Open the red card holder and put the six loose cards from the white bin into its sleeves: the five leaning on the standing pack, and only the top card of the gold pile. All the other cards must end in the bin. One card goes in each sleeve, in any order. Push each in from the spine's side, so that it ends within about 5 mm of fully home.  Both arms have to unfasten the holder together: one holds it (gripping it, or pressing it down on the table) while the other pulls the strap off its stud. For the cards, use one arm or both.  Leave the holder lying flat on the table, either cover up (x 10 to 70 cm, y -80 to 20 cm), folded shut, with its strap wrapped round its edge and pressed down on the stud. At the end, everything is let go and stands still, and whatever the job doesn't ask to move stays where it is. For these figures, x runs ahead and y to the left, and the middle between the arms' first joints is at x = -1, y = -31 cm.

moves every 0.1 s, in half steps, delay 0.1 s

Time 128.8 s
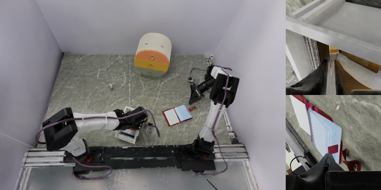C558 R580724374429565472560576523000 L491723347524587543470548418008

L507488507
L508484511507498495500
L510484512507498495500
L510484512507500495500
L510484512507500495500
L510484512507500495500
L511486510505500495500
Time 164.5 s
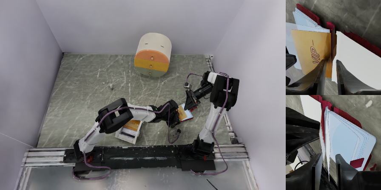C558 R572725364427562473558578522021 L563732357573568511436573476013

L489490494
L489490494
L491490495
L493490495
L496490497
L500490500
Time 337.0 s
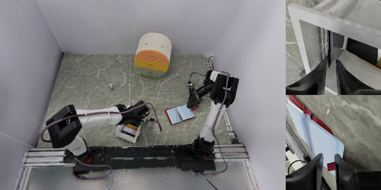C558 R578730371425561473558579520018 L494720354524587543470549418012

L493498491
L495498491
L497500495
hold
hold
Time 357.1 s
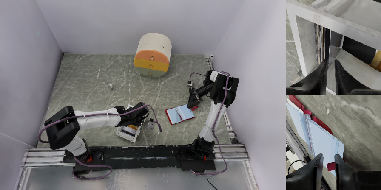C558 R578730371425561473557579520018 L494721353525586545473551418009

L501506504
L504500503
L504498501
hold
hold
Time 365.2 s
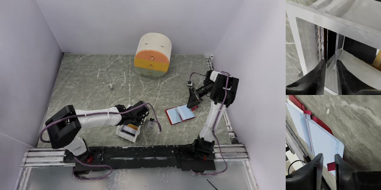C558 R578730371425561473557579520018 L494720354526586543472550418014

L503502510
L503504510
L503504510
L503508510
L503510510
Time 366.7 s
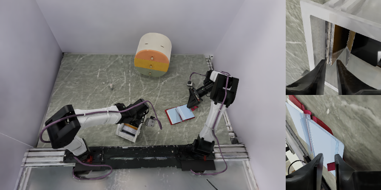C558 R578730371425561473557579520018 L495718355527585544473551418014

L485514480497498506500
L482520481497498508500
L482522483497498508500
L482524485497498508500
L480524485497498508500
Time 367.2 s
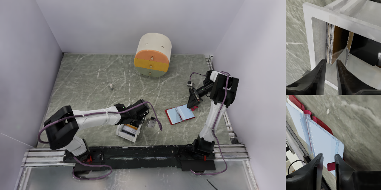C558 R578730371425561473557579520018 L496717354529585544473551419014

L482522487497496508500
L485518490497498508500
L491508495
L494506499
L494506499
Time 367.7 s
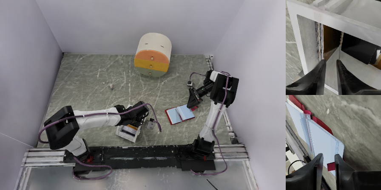C558 R578730371425561473557579520018 L494720353526586543472550418014

L496504499
L498504500
hold
hold
hold
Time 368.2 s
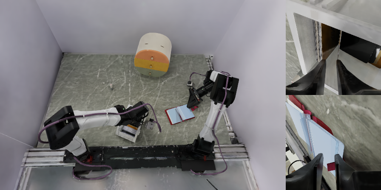C558 R578730371425561473557579520018 L493720352525587543472549418014

L499494496500508500495
L497484493500514500495
L491490478500514500500
L489496466500512498500
L494516471500510498500
L501528482500508498500
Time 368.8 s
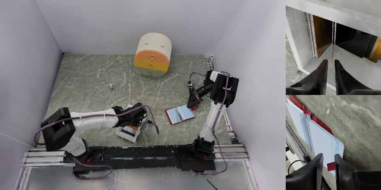C558 R578730371425561473557579520018 L490720349525587542467548419009

L508524497501504496500
L520512515503504492500
L525504524503504492500
L525504524503504494500
L523500523503504494500
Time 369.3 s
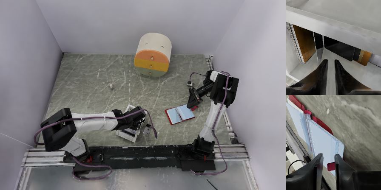C558 R578730371425561473557579520018 L490724348525588541466548419009

L525496526503504494500
L528490528503504492500
L530488531503504492500
L534484533503504490500
L534482531503504490500
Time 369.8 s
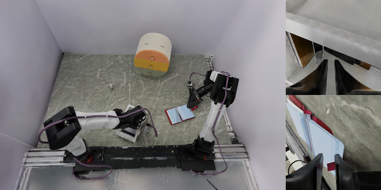C558 R578730371425561473557579520018 L490726350523588541466547419009

L533482525503506490500
L529484520503506490500
L528484518503506490500
L528484518503504490500
L528484518503504490500
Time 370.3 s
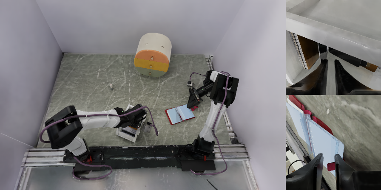C558 R578730371425561473557579520018 L491726352524588541466547419009

L524486516501504490500
L517490509501502494500
L508496503
hold
hold
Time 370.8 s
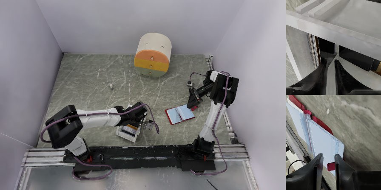C558 R578730371425561473557579520018 L494724354528586542467550420009

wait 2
L500502498
L500502500
hold
L502500502
L497500492
L494500483
L495502477495508489500
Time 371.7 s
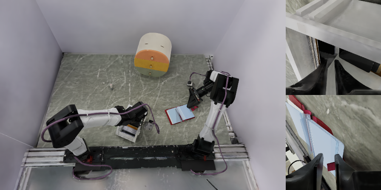C558 R578730371425561473557579520018 L494724354528587542466549420009

L494502475491514478500
L494502471487520466500
L500498474486526458500
L507502483491522466500
L512508484493518477500
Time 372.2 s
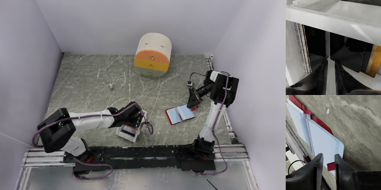C558 R578730371425561473557579520018 L493725350542584534467549419009

L516514486496514485500
L508520487497510490500
L499522490497506493500
L493522491
L493518493
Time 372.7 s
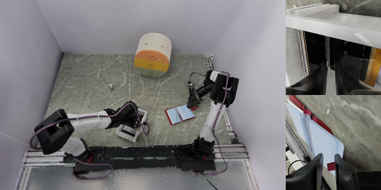C558 R578730371425561473557579520018 L496725349551580530467551420009

L491518493
L489520490
L487520490
L487518490
L495508495
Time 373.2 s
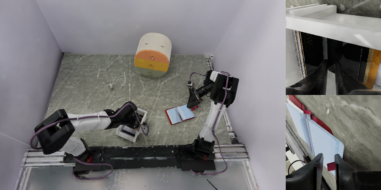C558 R578730371425561473557579520018 L495727348552581529467550420009

hold
hold
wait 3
L502504500
L504510501
L506512501
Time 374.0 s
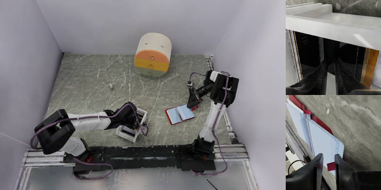C558 R578730371425561473557579520018 L495728348552581528466550420009

L504516499
L502516498
L501512496
L499510494
L497510493
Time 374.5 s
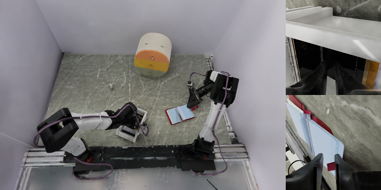C558 R578730371425561473557579520018 L496729349553580529467551420008

L495510491
L495510491
L495510491
L495510493
L493510495
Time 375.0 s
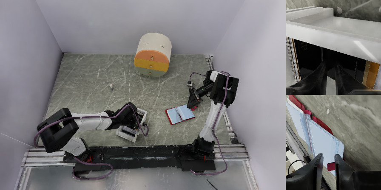C558 R578730371425561473557579520018 L496729349553580529467551421008

L493508495
L493508495
L493508495
L493508495
L493508495
L493508495
L493508495
L493508495
L495508495
L495506495
L492506489
L488504482
L485502478
L484502473
L484500473
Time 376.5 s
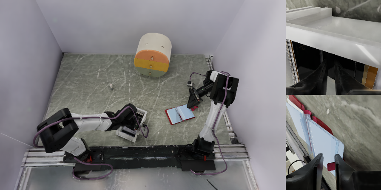C558 R578730371425561473557579520018 L496729348553579531467552422007

L486500474494498501500
L486498474494498501500
L486498474494500501500
L489498478494500501500
L490500484494500501500
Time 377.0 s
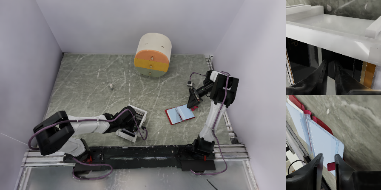C558 R578730371425561473557579520018 L494729345552580531467552421007

L492500487
L494500489
L494500489
L495498489
L497498492
L499500494
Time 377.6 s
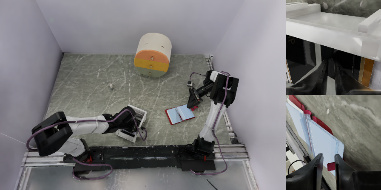C558 R578730371425561473557579520018 L493729344551580530467551420007

L501500496
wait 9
L505500505
L509500509
L508502511
L512502516
L515502522
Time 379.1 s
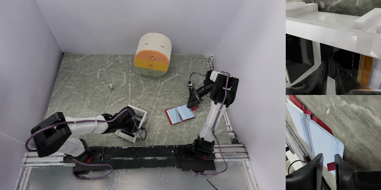C558 R578730371425561473557579520018 L493729344552581529467550420007

L515502524
L511502522
L508500517
L506500517
L506500517
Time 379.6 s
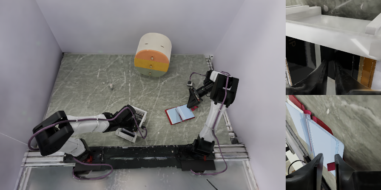C558 R578730371425561473557579520018 L494729345553581527467549419007

L506500517
L506500517
L506500517
L506500517
L506500517
L506500517
L506500517
L506500517
L506500515
L501500508
L496500499
L495500493
L492500489
L491500491504498503500
L491500491503496505500
L489500490503496505500
L489500492503496505500
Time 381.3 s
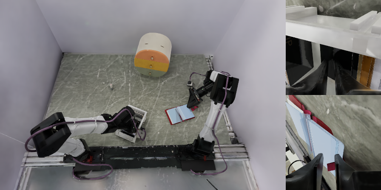C558 R578730371425561473557579520018 L494729342554580527466549420007

L487500492503496505500
L487500492503494505500
L489500494503494505500
L488500498505494505500
L489500505505494505500
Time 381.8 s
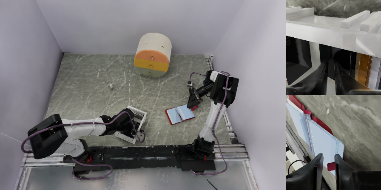C558 R578730371425561473557579520018 L493729340554580526466549420007

L491500507505494505500
L491500509505494505500
L491500509505494505500
L491500509503494505500
L493500509503494505500
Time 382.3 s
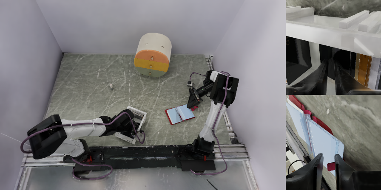C558 R578730371425561473557579520018 L493729339554580527466549420007

L493500509504496503500
L495498507
L497498506
hold
hold
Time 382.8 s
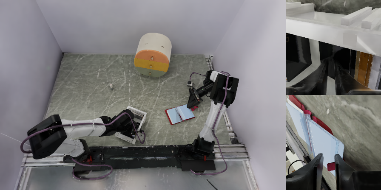C558 R578730371425561473557579520018 L492729340552581529467550420007

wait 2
L500490500498502502500
L500480498
L501478492489502505500
L504476488481502505500
L508476485475502505500
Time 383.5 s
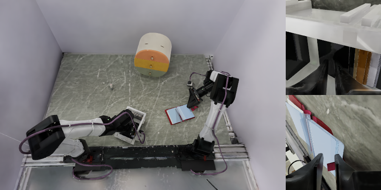C558 R578730371425561473557579520018 L489729338547584526464545418007

L516476490480502499500
L523478497487502494500
L528478504494502489500
L531478507496502487500
L533478509498502486500
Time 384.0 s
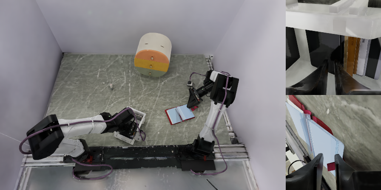C558 R578730371425561473557579520018 L487729336542589519462536415007

L533478509498502486500
L533480511500502486500
L531480510502502486500
L527482512506500489500
L522482515507500491500
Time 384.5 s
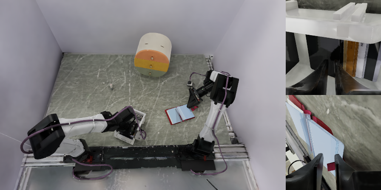C558 R578730371425561473557579520018 L488728335544589515462533413007

L518484515507500493500
L514488512507500495500
L507494509505500497500
L501498504
hold
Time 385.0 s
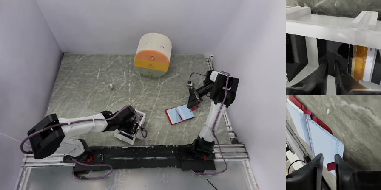C558 R578730371425561473557579520018 L491726337548586517464537414007

L496502501
L496502501
L496502501
L496502501
L496502501
L496502501
L496502501
L496502499
L496502499
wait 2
L503506521493500503500
L512508542487500506500
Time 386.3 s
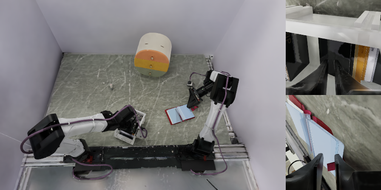C558 R578730371425561473557579520018 L491726337547586518464537414007

L520510559480502509492
L527508554479506507492
L521504525481508503500
L510516499484510502500
L505526482486510502500
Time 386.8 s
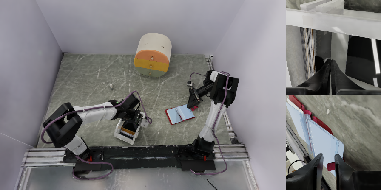C558 R578730371425561473557579520018 L494728350543589513466529411000

L503524482488508500500
L501520480486506502500
L499516476486504500500
L498514471484504502500
L495512467481504503500
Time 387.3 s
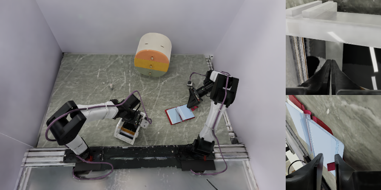C558 R578730371425561473557579520018 L493731348542590509464526411000

L493512465479504505500
L493508463477502505500
L493506463477502505500
L495502467479502505500
L496502471481502503500
